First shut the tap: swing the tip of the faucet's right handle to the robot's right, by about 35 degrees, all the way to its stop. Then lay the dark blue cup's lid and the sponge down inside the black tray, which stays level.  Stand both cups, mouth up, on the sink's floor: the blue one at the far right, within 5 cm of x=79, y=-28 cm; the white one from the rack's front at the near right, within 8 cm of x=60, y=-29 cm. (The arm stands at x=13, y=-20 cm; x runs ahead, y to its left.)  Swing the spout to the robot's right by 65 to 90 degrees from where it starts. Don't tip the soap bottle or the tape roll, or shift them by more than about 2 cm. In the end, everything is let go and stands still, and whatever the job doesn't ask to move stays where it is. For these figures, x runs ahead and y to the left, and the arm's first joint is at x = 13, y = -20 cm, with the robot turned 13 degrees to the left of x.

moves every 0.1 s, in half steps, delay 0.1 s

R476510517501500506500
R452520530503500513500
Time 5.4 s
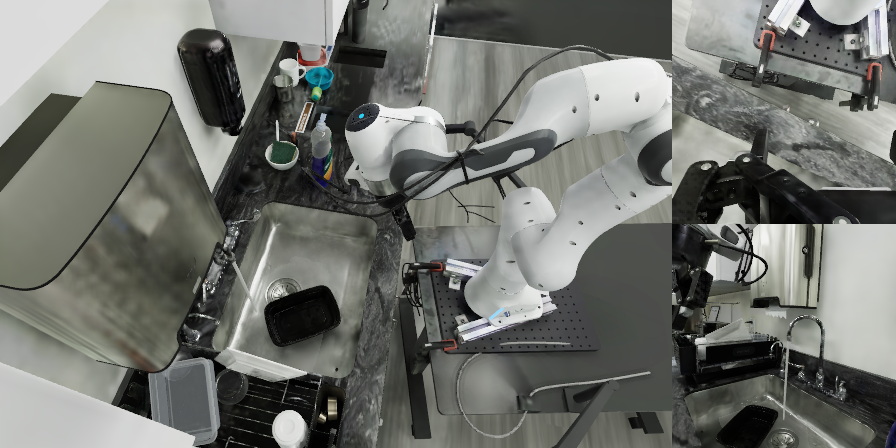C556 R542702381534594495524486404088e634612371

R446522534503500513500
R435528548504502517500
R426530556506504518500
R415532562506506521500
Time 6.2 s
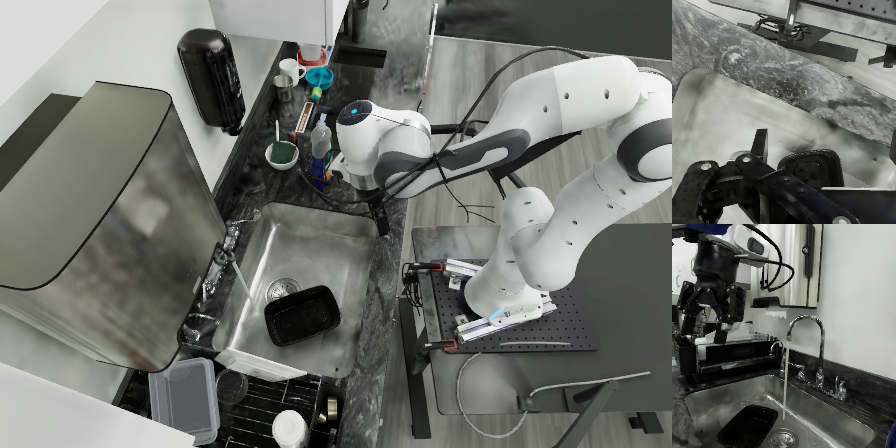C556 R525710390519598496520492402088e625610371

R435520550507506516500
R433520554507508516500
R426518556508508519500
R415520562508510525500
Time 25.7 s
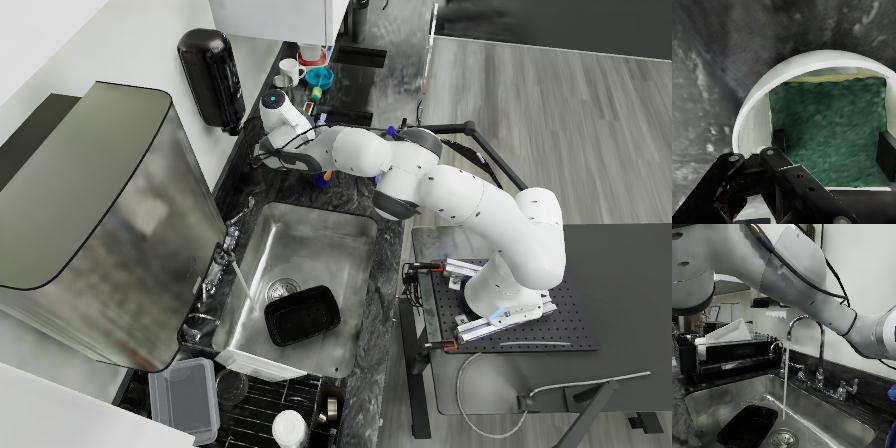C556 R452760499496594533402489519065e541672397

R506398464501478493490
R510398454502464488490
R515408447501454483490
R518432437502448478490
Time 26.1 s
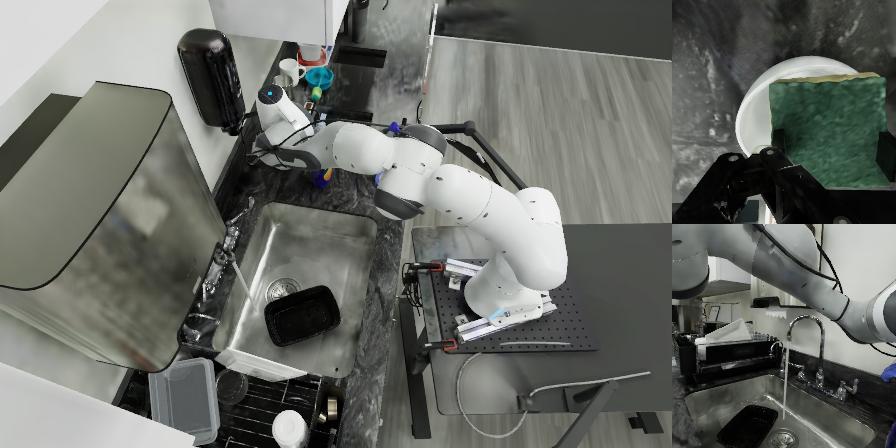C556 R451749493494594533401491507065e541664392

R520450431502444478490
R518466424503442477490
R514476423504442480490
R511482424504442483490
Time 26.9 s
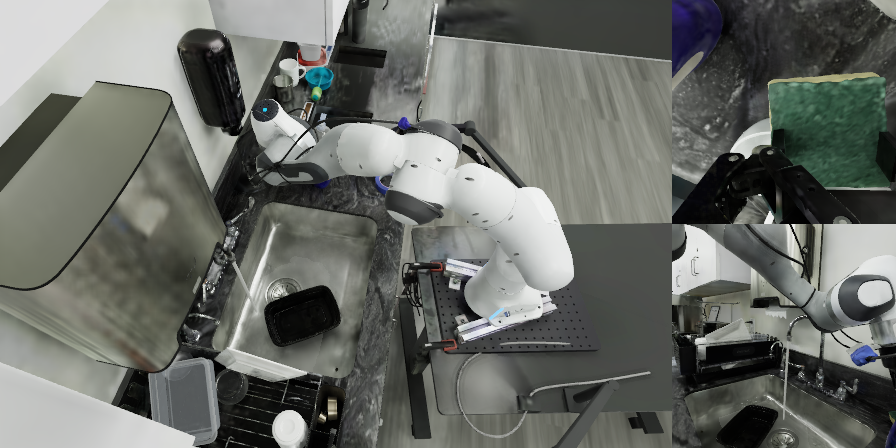C556 R453749470497594533411512456065e544649379

R509490430507440485490
R509490430507440485490
R509490430506440487490
R509490432506440487490
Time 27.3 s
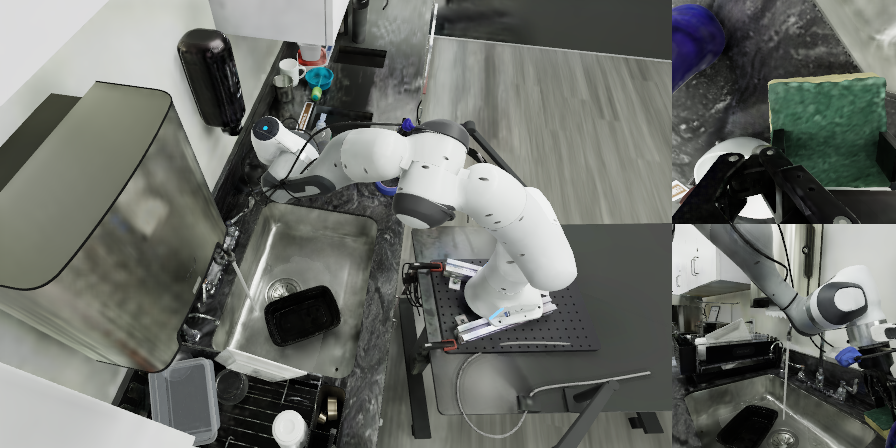C556 R455752458497594534427521435065e547645373

R509490432506440487490
R510490434506440487490
R509488435506440487490
R511488436504440485490
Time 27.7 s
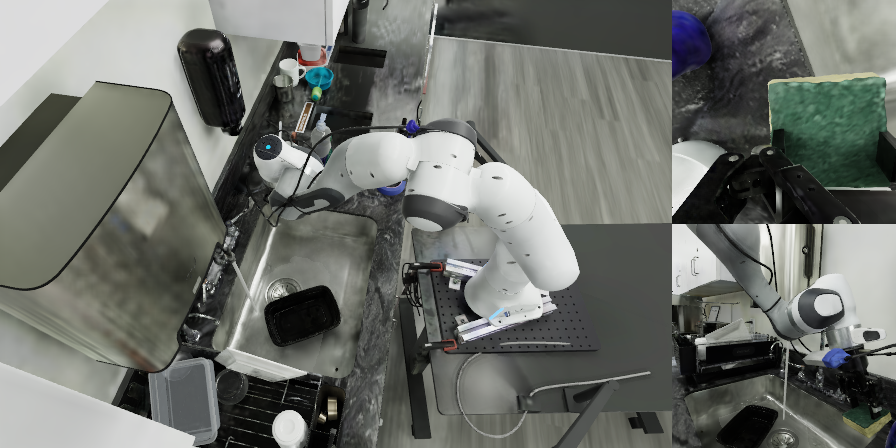C556 R457756446497594534450528418065e549641370

R509486438504440485490
R509484438504440485490
R508482439506440487490
R508482439506440487490
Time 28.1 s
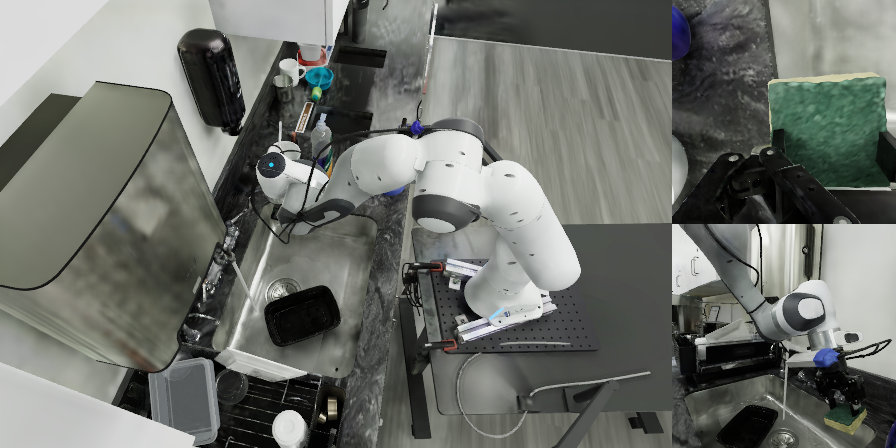C556 R460758434497594534476532408065e552637367

R507482441506440487490
R509480442503440487490
R507480444503440487490
R508478437502452491490
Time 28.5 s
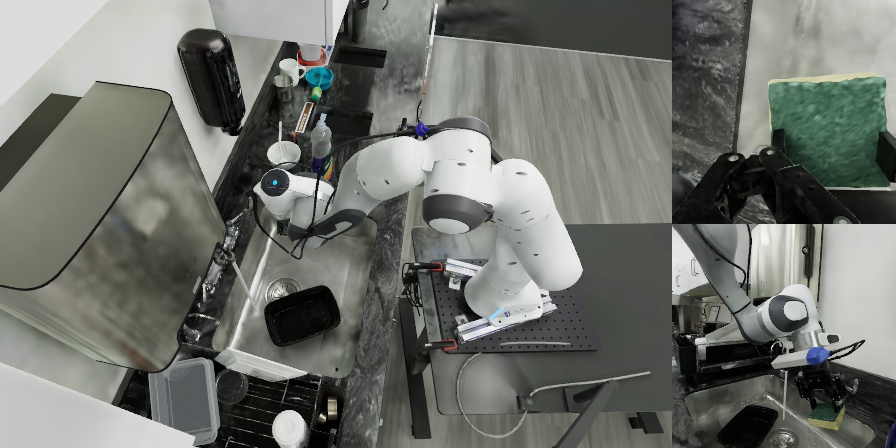C556 R463761423497594534505534406065e555634364

R507478431501462496490
R505478434500472497490
R501478429499478502490
R500478428497484503490
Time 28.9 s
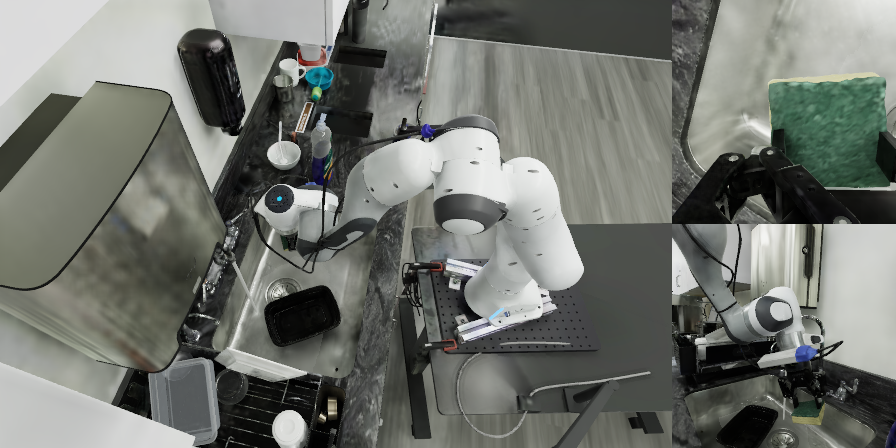C556 R466762411497595532520532407065e558631361

R500480425497488503490
R494478444499492504490
R491480441499494504490
R488484439499494504490
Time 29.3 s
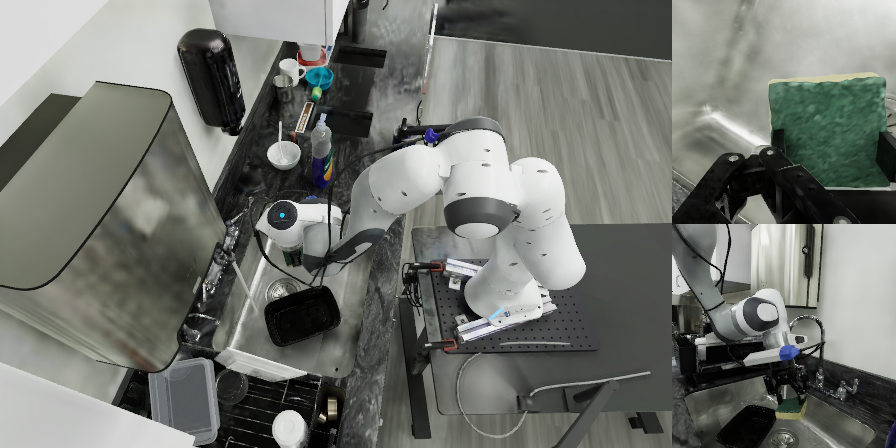C556 R468764398497595530525530408065e560630358

R486486429498494506490
R484484443499496504490
R480488439499496504490
R475490438497496503490
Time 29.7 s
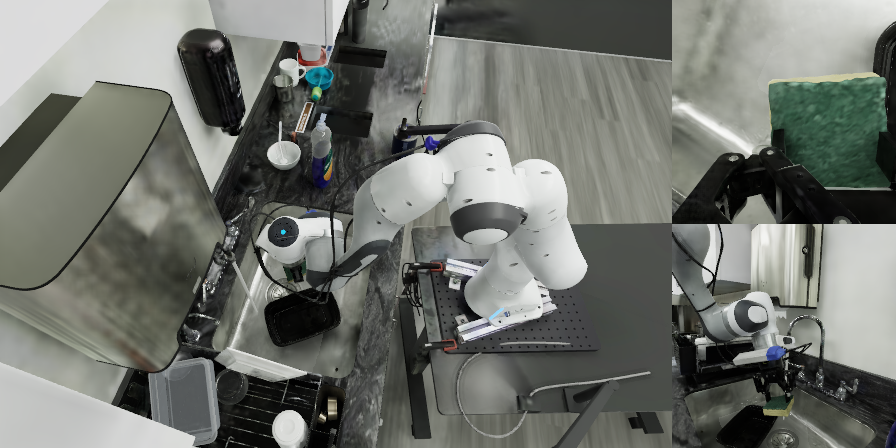C556 R469766387497596528527528408065e561630355

R473496429497496503490
R473496447
R469504443497498503490
R464512442
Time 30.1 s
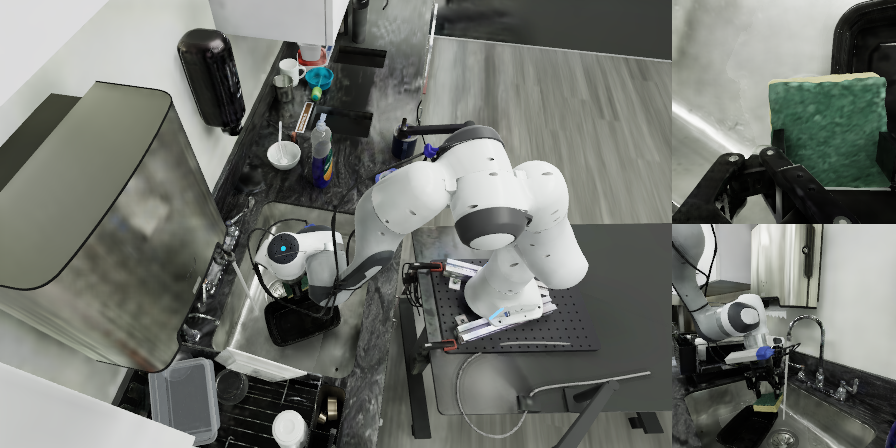C556 R468768375496596526530526408065e561630353

R458520435499500502490
R454516449
R446524446499500502490
R443530446
